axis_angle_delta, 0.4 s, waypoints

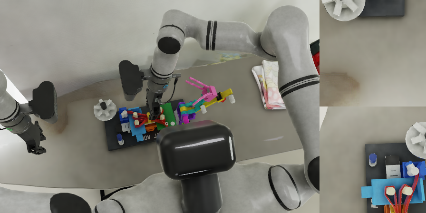R 327 35 122, -1 17 -99, 100 2 0, 37. L 278 363 132, 0 0 -100, -100 -2 0, 32. Camera -61 85 870, 47 -9 -88, -20 -98 0

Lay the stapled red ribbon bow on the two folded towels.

right position: 0.0 0.6 -3.1; rotation: 0.23 0.31 -0.92 0.4; gripper: 3.8
left position: 0.0 0.0 0.0; rotation: -0.97 0.05 0.24 0.1; gripper: 3.2
